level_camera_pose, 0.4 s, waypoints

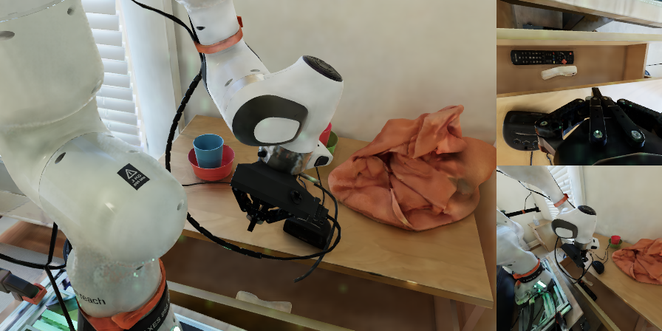R 9 559 558, -29 96 2, -91 -28 31, 0. Camera 630, 0 60 80, 100 0 0
R502640390471596502409472531000

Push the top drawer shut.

R504647373467594503410468529000
